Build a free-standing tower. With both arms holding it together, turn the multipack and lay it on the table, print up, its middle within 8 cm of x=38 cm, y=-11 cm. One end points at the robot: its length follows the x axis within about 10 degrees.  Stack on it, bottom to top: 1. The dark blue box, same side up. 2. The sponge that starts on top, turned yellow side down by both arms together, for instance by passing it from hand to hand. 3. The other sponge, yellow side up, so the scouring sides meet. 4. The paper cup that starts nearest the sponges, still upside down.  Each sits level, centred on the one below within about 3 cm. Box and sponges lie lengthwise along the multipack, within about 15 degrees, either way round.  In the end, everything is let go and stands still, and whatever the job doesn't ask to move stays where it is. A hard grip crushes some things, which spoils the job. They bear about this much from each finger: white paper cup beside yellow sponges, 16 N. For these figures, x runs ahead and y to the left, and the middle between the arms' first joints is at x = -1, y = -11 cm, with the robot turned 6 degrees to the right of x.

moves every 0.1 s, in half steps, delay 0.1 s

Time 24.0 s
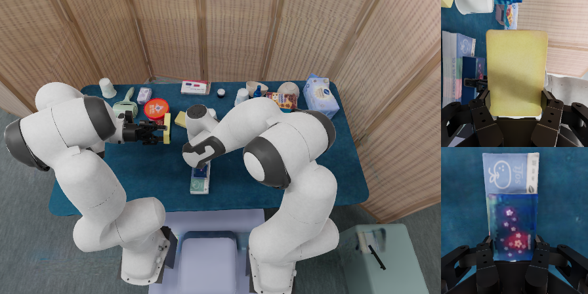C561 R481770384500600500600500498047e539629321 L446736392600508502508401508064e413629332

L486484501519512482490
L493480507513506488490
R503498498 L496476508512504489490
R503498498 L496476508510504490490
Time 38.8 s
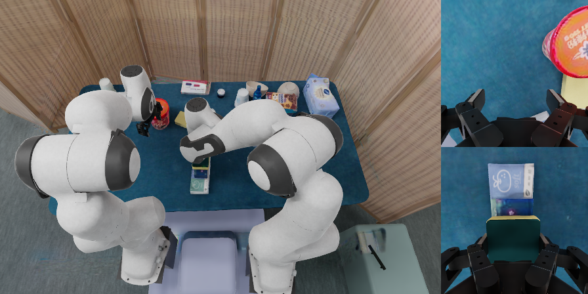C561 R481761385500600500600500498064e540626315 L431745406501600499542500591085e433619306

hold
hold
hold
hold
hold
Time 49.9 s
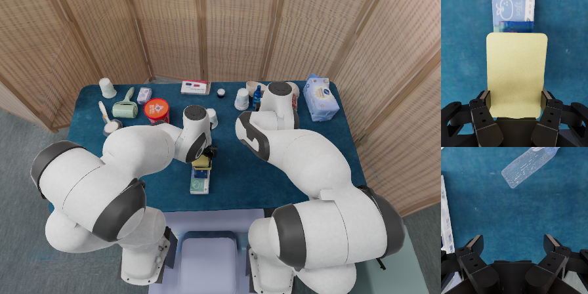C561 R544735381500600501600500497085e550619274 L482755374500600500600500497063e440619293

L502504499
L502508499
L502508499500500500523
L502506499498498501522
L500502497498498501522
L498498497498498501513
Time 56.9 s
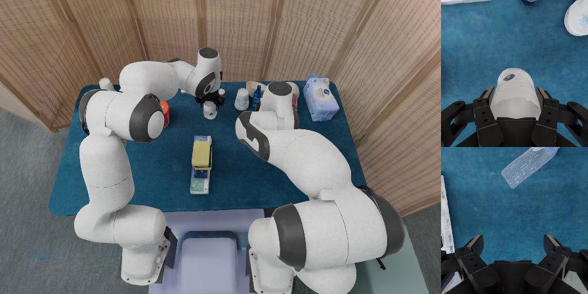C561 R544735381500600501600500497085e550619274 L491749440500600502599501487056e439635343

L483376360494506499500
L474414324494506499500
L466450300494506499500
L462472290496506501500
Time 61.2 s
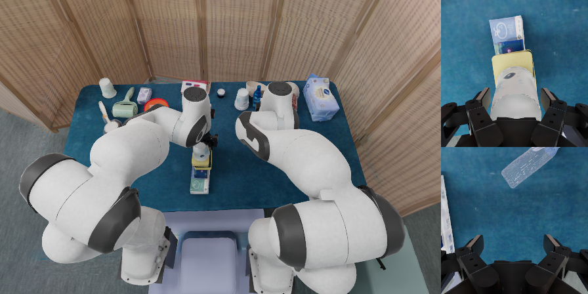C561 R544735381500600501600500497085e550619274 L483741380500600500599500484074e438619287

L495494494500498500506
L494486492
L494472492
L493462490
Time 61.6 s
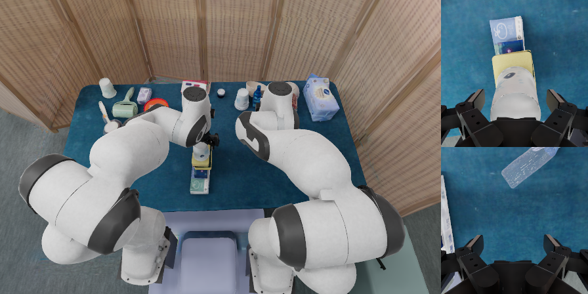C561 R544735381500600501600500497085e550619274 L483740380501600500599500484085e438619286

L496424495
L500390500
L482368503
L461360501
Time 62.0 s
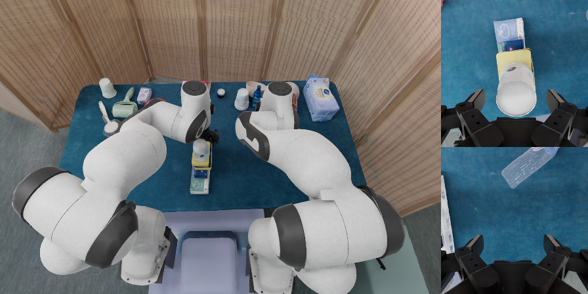C561 R544735381500600501600500497085e550619274 L482728380500600500599500485085e437620278

L432390498
L410422496
L408456495
L412478494
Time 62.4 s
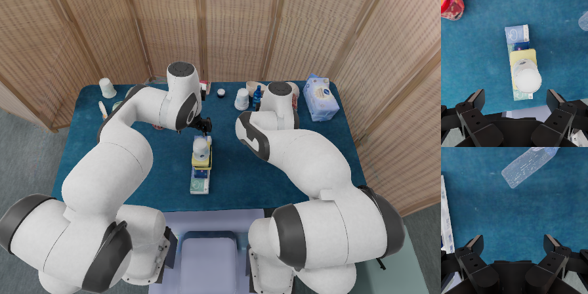C561 R544735381500600501600500497085e550619274 L474714380501600501599499486085e435622270

L436494494
L460502492498504504500
L477504492498504504500
L484504492498504504500
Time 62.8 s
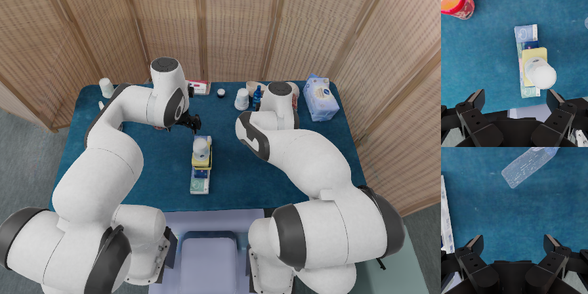C561 R544735381500600501600500497085e550619274 L467711381502600501599498486085e434624266

L485504493498504504500
L485504493
L488502497
L493502497
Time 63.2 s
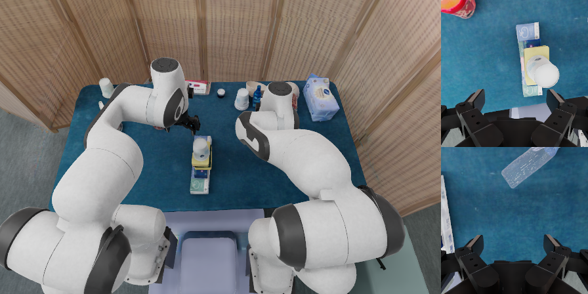C561 R544735381500600501600500497085e550619274 L466712380501600500599499485085e434624266

hold
hold
L503500498
hold
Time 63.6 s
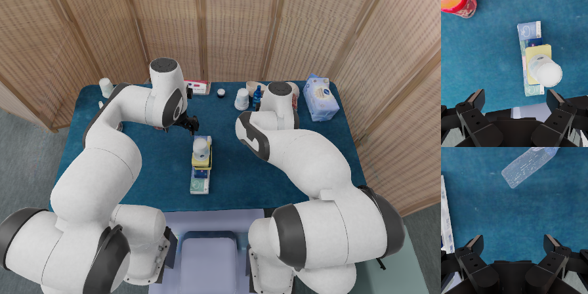C561 R544735381500600501600500497085e550619274 L465712380500600499599500484085e434624266

hold
hold
hold
hold
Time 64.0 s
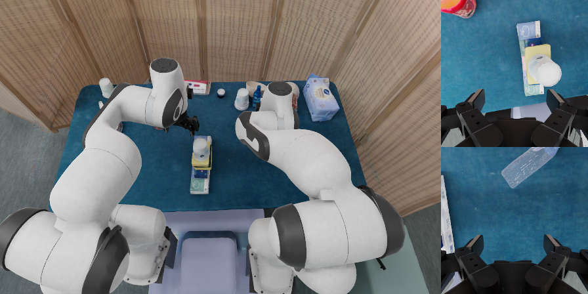C561 R544735381500600501600500497085e550619274 L465712380500600500599500484085e434624266

hold
hold
hold
hold
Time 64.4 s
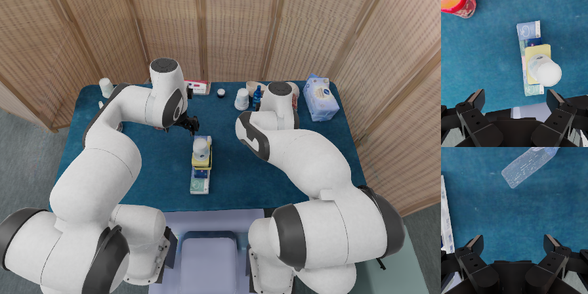C561 R544735381500600501600500497085e550619274 L465712380500600499599500484085e434624266

hold
hold
hold
hold
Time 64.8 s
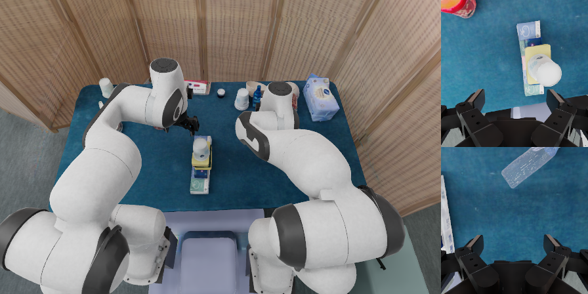C561 R544735381500600501600500497085e550619274 L465712380500600499599500484085e434624266

hold
hold
hold
hold
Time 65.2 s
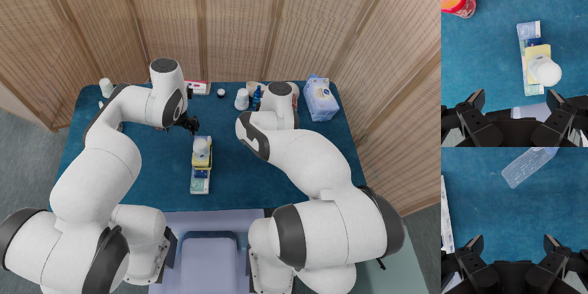C561 R544735381500600501600500497085e550619274 L465712380500600499599500484085e434624266

done
